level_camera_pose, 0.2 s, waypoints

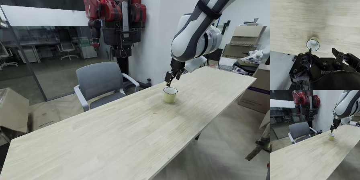R 224 291 589, 2 97 24, -76 17 -63, 84. Camera 473, -1 50 87, 100 1 0
R556573397502597524424517437084

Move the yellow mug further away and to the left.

R556572397502597524424517437084
